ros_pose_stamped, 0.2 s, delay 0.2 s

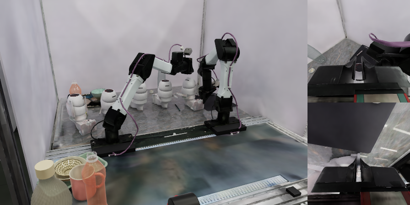R 252 -333 51, 1 -15 -99, -97 -26 3, 10. L 363 -284 236, 55 -83 -5, -83 -55 2, 16. Camera -951 423 584, 88 -30 -37, -32 -95 0
right_pose: {position: {x: 0.2523, y: -0.3331, z: 0.0506}, orientation: {x: 0.792, y: -0.606, z: 0.048, w: 0.058}}
right_gripper: {position: 0.0101}
left_pose: {position: {x: 0.3632, y: -0.2841, z: 0.2364}, orientation: {x: 0.641, y: -0.334, z: 0.605, w: 0.334}}
left_gripper: {position: 0.0162}

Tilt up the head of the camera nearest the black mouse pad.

right_pose: {position: {x: 0.2517, y: -0.3350, z: 0.0496}, orientation: {x: 0.791, y: -0.607, z: 0.050, w: 0.062}}
right_gripper: {position: 0.0002}
left_pose: {position: {x: 0.3690, y: -0.2970, z: 0.2129}, orientation: {x: 0.643, y: -0.337, z: 0.602, w: 0.334}}
left_gripper: {position: 0.0159}
